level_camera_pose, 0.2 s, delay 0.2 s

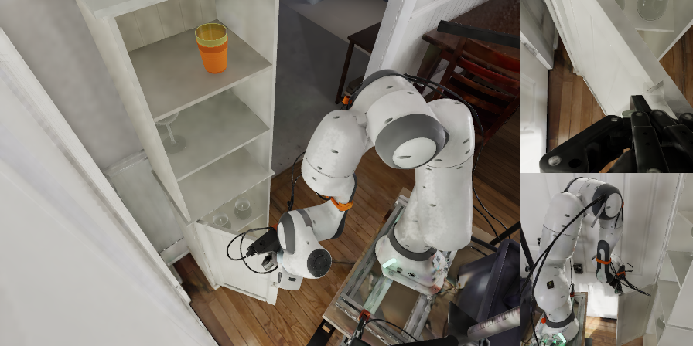R 36 1052 416, -32 86 39, 76 -1 65, 0. Camera 1385, 0 81 59, 100 0 0
R509763354468586539576499565000

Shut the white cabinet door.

R514762369466583545579500561000
